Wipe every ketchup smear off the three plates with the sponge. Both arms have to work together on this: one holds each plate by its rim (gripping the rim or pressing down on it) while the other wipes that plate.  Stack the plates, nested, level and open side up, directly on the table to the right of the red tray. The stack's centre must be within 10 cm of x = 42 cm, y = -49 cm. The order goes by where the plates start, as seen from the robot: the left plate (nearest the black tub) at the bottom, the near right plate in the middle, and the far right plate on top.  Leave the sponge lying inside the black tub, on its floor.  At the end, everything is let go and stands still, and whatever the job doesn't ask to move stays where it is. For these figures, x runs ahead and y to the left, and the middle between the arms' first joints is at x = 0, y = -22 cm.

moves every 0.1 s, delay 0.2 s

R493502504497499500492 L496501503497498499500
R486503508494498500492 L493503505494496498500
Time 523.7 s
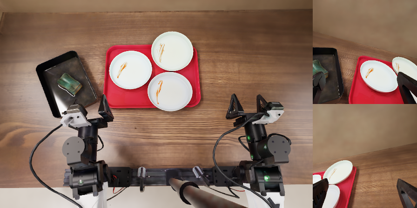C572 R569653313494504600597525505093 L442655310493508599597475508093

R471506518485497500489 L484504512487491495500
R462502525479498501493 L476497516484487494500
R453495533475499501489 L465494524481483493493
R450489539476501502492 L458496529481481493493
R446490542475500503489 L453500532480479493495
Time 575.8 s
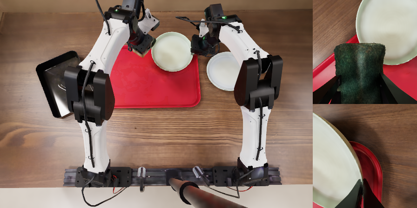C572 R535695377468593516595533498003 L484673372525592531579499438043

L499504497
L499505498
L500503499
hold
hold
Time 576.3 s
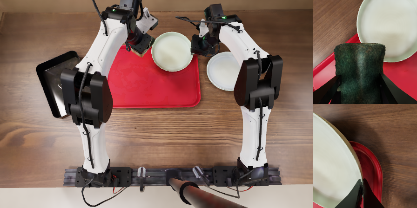C572 R535695377468593516595533498003 L483671371525592531579499438043

R500493500 L491501497500497500490
R500486500 L483501494500494500490
R499470502 L462499487500486500490
R499454506 L446493483502480500490
R502454511506500501498 L431490477503474500490
R506462512507500502498 L424491476503471501490
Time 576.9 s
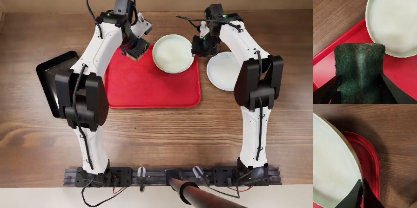C572 R536693373470595510595530496003 L476674367523593530583497444043

R529475499504499502498 L422495474502470501490
R551477492503499502498 L423498473501470501490
R572478485501499503498 L423500472500470501490
R577481481500497503498 L423499473500470502490
R572486477499495504498 L423498473501470502490
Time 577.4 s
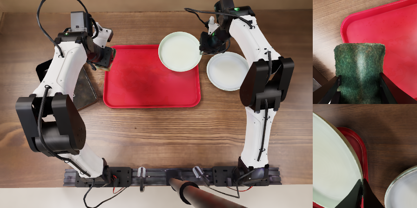C572 R547686371472596509596529493003 L444671355511592538597497477043

R567490475499493504498 L422499473501470502490
R565490476499492505498 L427511474501473502490
R566489477500493505498 L432523476500475502490
R557496484503493504498 L457541482499483502490
R548504492505493503498 L478552490498489501490
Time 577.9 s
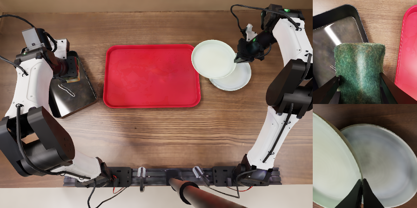C572 R580684359471596499595528488003 L413672343495591540599498516043

R527510498505493503498 L494550494496494500490
R513516500504494503498 L499545496495496498490
R503516501502495503498 L500530497495497499490
R499513500501496503498 L499520499496498500490
R500509501501497503498 L498514500497498500490
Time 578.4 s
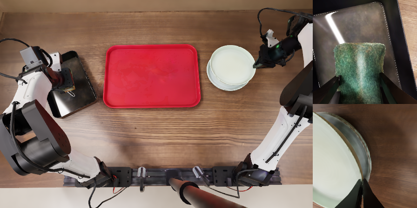C572 R596685354470596500595530491003 L405685339490591541596499527043

R500509501500498503498 L498514500497498500490
R499508501500498503498 L498514500497498500490
R500508501500498503498 L498514500497498500490
R500507501500499503498 L499512499497498500490
R499505501501500503498 L500507499
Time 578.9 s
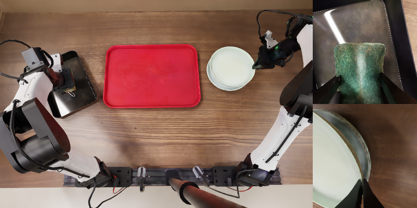C572 R596686354470595500595530493003 L404687339490591540596499527043

R499502502 L500503500
R498500501
R498500500
hold
hold
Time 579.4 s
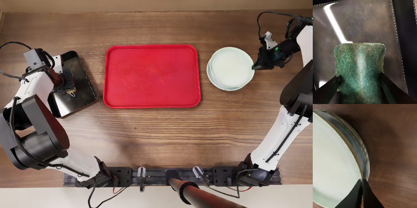C572 R596688355468595500595532494003 L404689339489592538596500530043

hold
hold
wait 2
R498505499500500498498 L501505500
R496510499499500497498 L501511500
R496510498499500497498 L501518499
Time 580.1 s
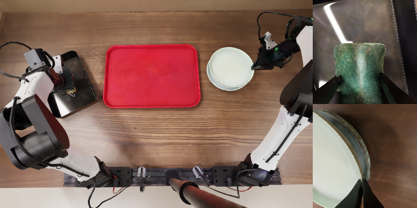C572 R595689355468595501594532494003 L404690339488592538595500530043

R498507500499500496498 L502521498
R499503499499500496498 L502516498
R499500499499500497498 L501511498
R499499499499500497498 L500504500
R499498500499500497498
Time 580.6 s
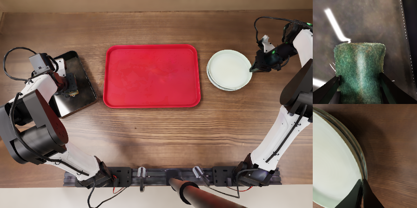C572 R595693354468595501595532494003 L404696339489592538595500530043

R499497500499500497498
R499498500499500497498
R498497501
R499497501
R499497501
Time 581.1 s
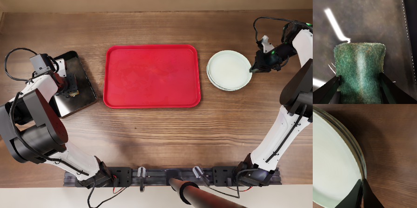C572 R595693354469595500595531494003 L404697339489592538595500530043

R500497502
R500496502
R500496502
R500497502
R500497502
R500497502
R500497502502500500525 L500500500500500500534
R500497502502500500525 L500500500500500500534
